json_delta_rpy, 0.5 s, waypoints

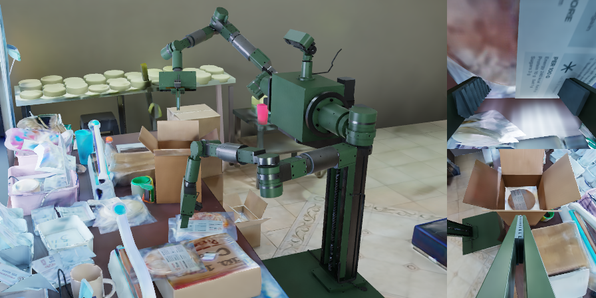R 425 -287 317, 18 62 -77, 96 -28 0, 0. L 539 161 20, 17 -6 -98, 27 96 -1, 78. Camera 946 1676 868, -32 -88 -34, -94 34 0

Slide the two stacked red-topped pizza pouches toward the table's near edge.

{"right": {"rotation": {"roll": -0.1, "pitch": 0.1, "yaw": -0.1}}, "left": {"position": {"x": -23.8, "y": 14.4, "z": 0.3}, "rotation": {"roll": 0.4, "pitch": 0.0, "yaw": 11.0}, "grip": 0.92}}
